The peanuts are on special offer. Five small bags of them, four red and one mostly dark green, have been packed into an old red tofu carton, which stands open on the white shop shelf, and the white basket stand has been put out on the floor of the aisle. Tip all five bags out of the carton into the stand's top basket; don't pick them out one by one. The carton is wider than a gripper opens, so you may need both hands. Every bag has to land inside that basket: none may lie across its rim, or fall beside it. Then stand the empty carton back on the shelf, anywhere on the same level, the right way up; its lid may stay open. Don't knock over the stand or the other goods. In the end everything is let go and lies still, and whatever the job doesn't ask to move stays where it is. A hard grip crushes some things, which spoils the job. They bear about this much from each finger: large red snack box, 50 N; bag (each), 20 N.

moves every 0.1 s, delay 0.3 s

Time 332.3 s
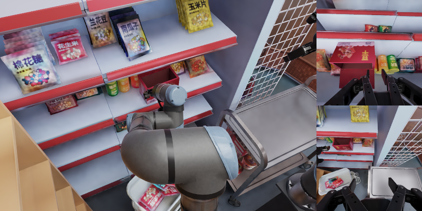C553 R626642416476587544589501546088 L493714436468567567411503454037

hold
hold
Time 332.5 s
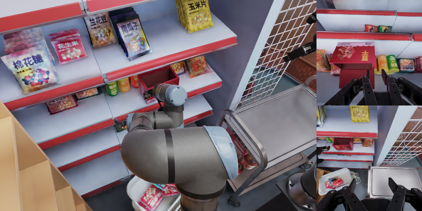C553 R626642416476587544589501546088 L493714436468567567411503454037

done
